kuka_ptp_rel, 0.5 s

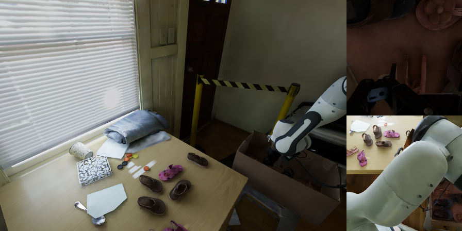R joints -33 61 6 -108 -23 166 -7, 496 -213 -64, -4 2 -100, -2 100 2, 74. Camera 176 702 754, 73 -45 -52, -51 -86 3

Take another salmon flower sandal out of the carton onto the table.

PTP_REL {A1 0.32, A2 2.59, A3 -0.32, A4 2.13, A5 -0.09, A6 0.53, A7 0.10}
GRIP(73.9)
